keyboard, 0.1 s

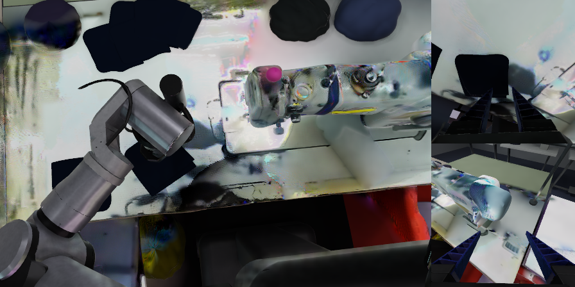R 689 620 168, -47 56 68, 81 -4 59, 103. L -68 797 111, 1 100 1, 75 -2 66, 46. Camera 841, 4 99 14, 100 -4 0

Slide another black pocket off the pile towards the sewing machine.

L> d2 f1 w3 e2
